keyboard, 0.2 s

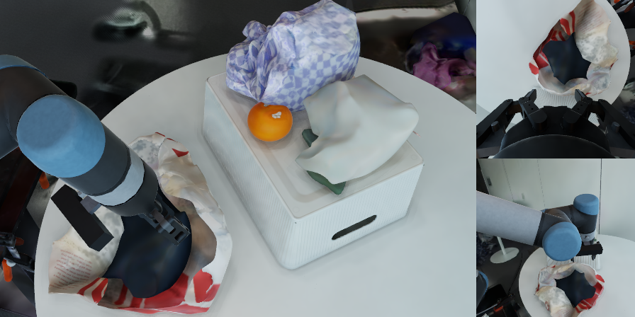R -111 678 382, 24 95 21, -66 0 75, 85. Camera 888, 0 82 58, 100 0 0

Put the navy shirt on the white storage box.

> a1 f15 s2 e1
